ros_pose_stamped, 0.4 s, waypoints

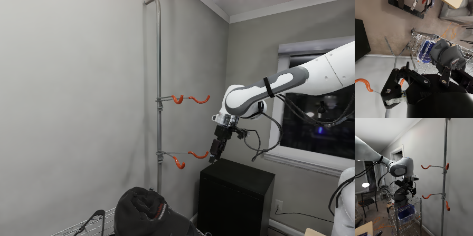R 462 22 224, 13 24 -96, -27 94 20, 87. Camera 69 654 537, 70 -70 -16, -71 -71 2
pose: {position: {x: 0.4623, y: 0.0217, z: 0.2243}, orientation: {x: -0.129, y: 0.982, z: 0.112, w: 0.083}}
gripper: {position: 0.0872}

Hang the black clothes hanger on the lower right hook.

pose: {position: {x: 0.4670, y: 0.0631, z: 0.2281}, orientation: {x: -0.106, y: 0.986, z: 0.108, w: 0.065}}
gripper: {position: 0.0433}
